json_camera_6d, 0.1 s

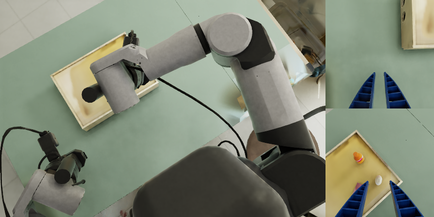R -88 -121 869, 7 -26 96, 99 13 -4, 44. L -304 157 879, -20 -13 97, 84 -53 10, 17. Camera 983, 0 -19 -98
{"right": {"position": [-0.088, -0.121, 0.869], "rotation": [0.112, -0.959, -0.262, 0.991, 0.126, -0.039], "gripper": 0.044}, "left": {"position": [-0.304, 0.157, 0.879], "rotation": [-0.501, -0.838, -0.215, 0.842, -0.529, 0.100], "gripper": 0.017}}

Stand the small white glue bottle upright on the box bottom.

{"right": {"position": [-0.091, -0.131, 0.826], "rotation": [0.117, -0.958, -0.263, 0.991, 0.129, -0.029], "gripper": 0.052}, "left": {"position": [-0.304, 0.157, 0.879], "rotation": [-0.501, -0.838, -0.216, 0.843, -0.529, 0.099], "gripper": 0.018}}
